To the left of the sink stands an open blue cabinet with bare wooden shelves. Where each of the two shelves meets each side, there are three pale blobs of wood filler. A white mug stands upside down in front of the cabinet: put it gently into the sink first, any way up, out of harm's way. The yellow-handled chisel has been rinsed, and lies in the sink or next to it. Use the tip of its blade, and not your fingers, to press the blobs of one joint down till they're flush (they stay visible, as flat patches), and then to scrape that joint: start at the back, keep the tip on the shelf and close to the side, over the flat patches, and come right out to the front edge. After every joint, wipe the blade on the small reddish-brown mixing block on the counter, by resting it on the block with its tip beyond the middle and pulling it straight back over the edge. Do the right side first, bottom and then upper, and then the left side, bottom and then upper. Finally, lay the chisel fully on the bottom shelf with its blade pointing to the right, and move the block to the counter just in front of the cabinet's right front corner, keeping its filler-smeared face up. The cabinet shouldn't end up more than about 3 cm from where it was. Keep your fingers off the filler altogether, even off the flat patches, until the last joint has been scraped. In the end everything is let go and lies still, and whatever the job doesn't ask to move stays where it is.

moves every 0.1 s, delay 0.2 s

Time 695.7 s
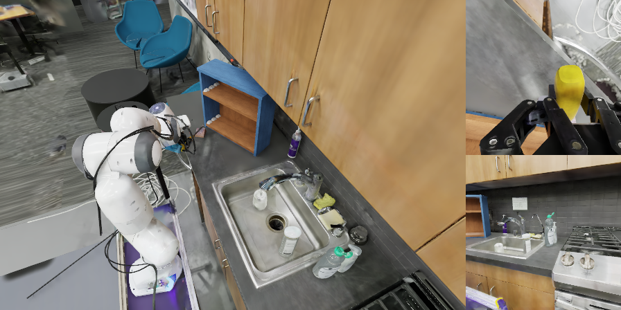C547 R439735484514594531407501538032e430619362

R483508512500498502490
R484505511
R485503510
R486501509
R486500509
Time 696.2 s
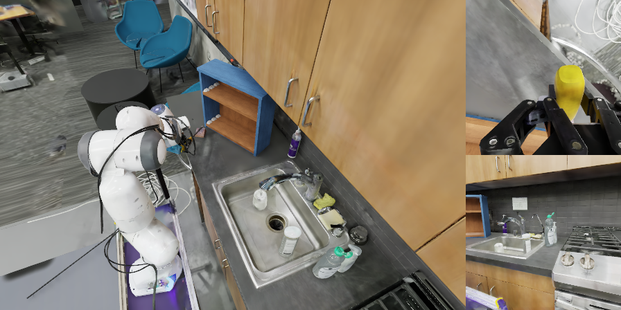C547 R438738485514594531407501537032e432620364

R486500509
R488501508
R492502505
R497502502
hold
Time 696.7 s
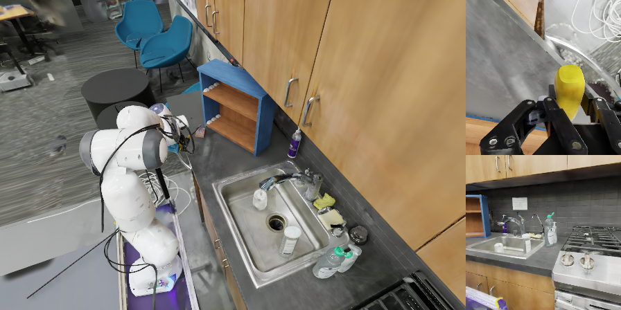C547 R435738488512594532407500536032e432620366

R501500498
R502499497
R502499497
R502499497
R501498498
